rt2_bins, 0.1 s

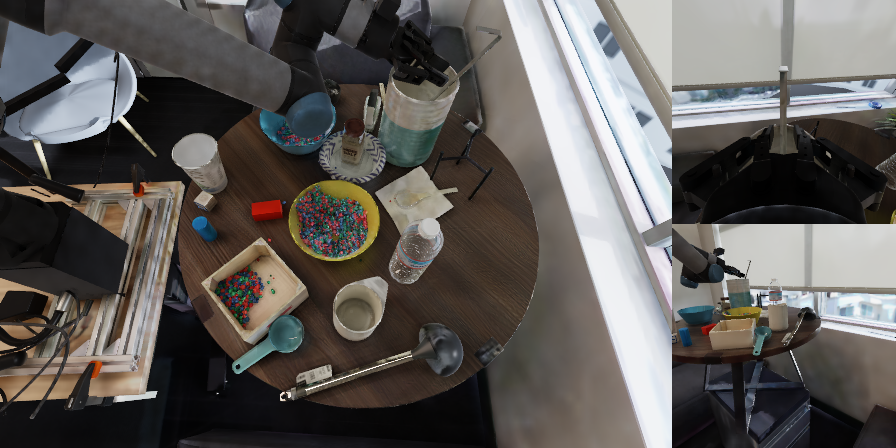R 845 182 216, 88 -23 -42, -26 -97 0, 32. Camera 628 -313 607, 3 45 -89, 100 -6 0

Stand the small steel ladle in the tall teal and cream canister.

0 113 132 136 128 128 128 154
